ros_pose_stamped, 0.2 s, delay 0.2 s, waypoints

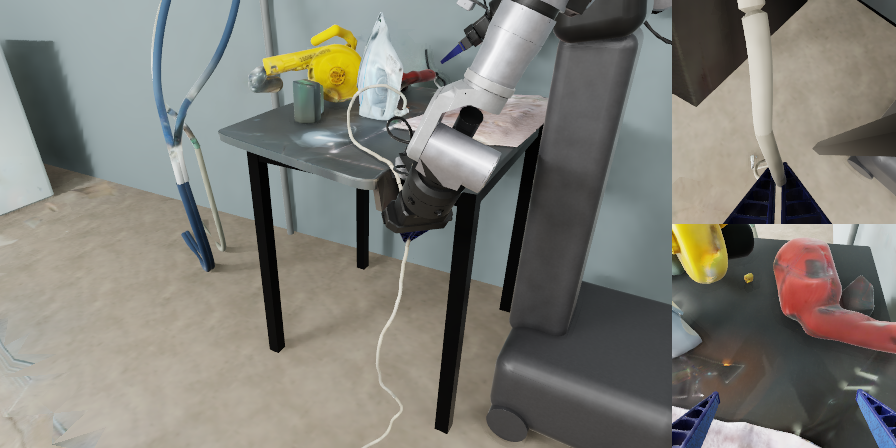R 334 -212 126, 79 13 -60, 15 -99 -2, 103. L 161 384 -112, 43 -44 -79, -72 -69 0, 7. Camera -182 1142 357, 49 -73 -47, -84 -55 -3
right_pose: {position: {x: 0.3343, y: -0.2121, z: 0.1256}, orientation: {x: -0.892, y: -0.060, z: -0.447, w: 0.043}}
right_gripper: {position: 0.1034}
left_pose: {position: {x: 0.1607, y: 0.3838, z: -0.1118}, orientation: {x: 0.869, y: -0.371, z: 0.300, w: 0.128}}
left_gripper: {position: 0.0070}

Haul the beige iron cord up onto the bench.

left_pose: {position: {x: 0.1581, y: 0.3845, z: -0.0855}, orientation: {x: 0.869, y: -0.370, z: 0.303, w: 0.130}}
left_gripper: {position: 0.0004}
